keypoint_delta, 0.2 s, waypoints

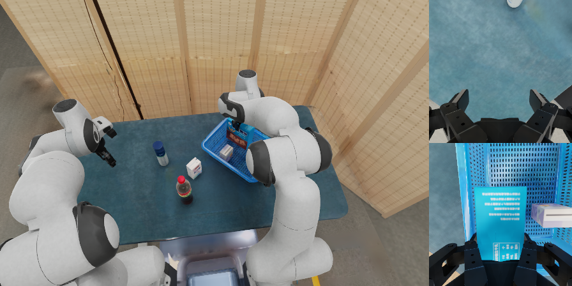R 124 976 757, 0 100 -1, -64 -1 -77, 45. L -457 871 502, 0 100 0, 78 0 -63, 85. Camera 1148, -1 83 55, 100 1 0

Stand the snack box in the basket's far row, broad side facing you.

R501514495475499470526501533 L501500500494501503501500497
